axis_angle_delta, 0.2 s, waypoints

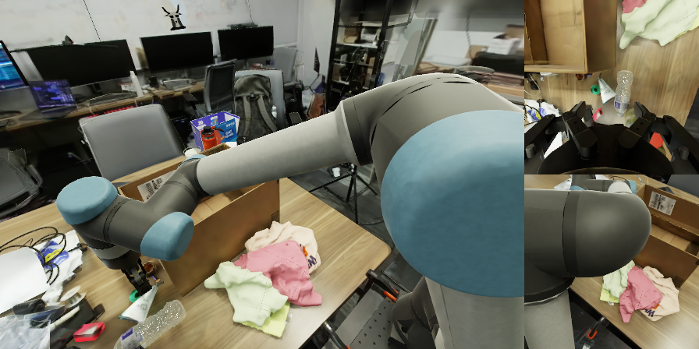R 613 332 261, 21 -4 -98, -95 23 -22, 85. Camera 170 406 765, 48 -65 -59, -83 -56 -5

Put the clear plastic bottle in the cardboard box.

position: -0.1 0.9 -7.8; rotation: -0.08 0.94 -0.32 0.2; gripper: 8.5
